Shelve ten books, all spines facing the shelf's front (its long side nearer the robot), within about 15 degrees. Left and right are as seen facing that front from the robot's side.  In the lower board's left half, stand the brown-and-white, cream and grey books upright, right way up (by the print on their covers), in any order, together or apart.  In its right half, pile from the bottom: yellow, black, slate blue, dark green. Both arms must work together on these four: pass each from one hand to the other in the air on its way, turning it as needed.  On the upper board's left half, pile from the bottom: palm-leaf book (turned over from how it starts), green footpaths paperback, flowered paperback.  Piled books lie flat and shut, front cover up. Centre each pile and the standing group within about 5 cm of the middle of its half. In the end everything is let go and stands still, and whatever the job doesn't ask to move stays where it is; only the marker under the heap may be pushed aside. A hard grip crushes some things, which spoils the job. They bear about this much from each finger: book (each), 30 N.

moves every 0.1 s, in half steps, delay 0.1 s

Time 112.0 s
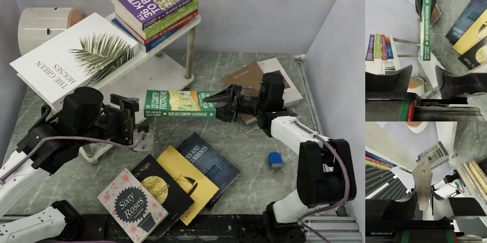C560 R520681370403513521499584446028 L481666351573545551497577436064

R486482557502520501490 L542456543527494498500
R488486556503520499490 L530460540524492496500
R489488555504520498490 L530462535524492496500
R489490555506520499490 L529466530521494497500
R492492551507520497490 L524464526519494496500
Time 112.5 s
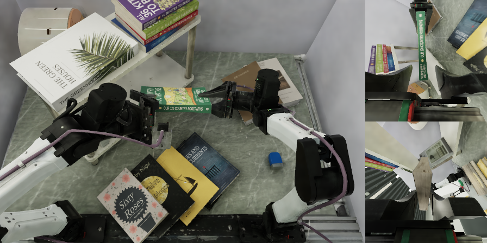C560 R518678371403511519498583444028 L488668355573546550492579439064

R493494552507520497490 L516460527520492494500
R494494551507522497490 L515458526519492493500
R496494552507522497490 L514460523519492493500
R496494552507522497490 L514462523518494494500
R496494552508522498490 L514464523518494494500
